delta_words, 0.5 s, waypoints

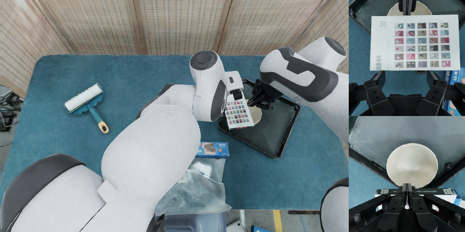R 307 728 351, -31 95 -3, 15 2 -99, 1. L 185 739 334, 33 94 2, 15 -3 -99, 70. Camera 863, 1 93 37, 100 -1 0

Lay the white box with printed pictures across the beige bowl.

R right 22 down 16 away 8 tipnear 2 ccw 3 tipleft 1 close 1 L right 62 down 11 away 13 tipaway 1 ccw 2 open 1
